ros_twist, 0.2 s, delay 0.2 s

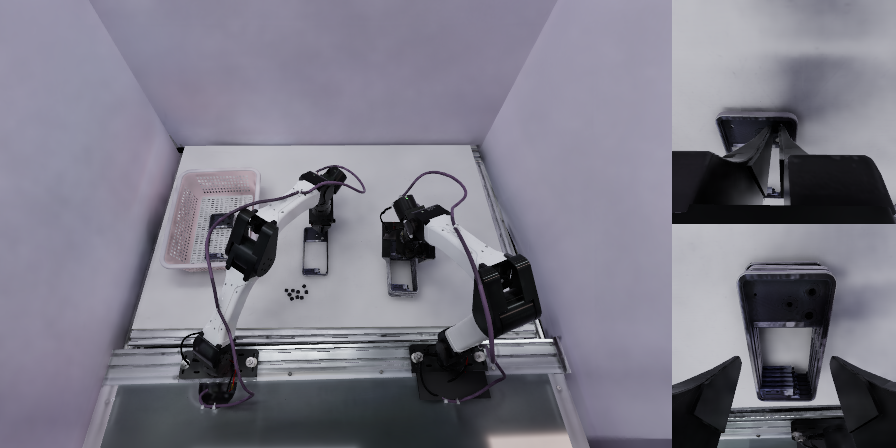R 267 -209 73, 26 -1 -97, -6 -100 0, 91. L 403 32 22, 24 1 -97, 0 -100 -1, 9. Camera -158 5 961, 52 -2 -85, -3 -100 1

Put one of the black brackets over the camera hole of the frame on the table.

right_twist: {linear: {x: 0.000, y: 0.000, z: 0.000}, angular: {x: 0.00, y: 0.00, z: 0.00}}
right_gripper: {position: 0.092}
left_twist: {linear: {x: -0.001, y: 0.001, z: -0.005}, angular: {x: 0.00, y: 0.00, z: 0.00}}
left_gripper: {position: 0.000}
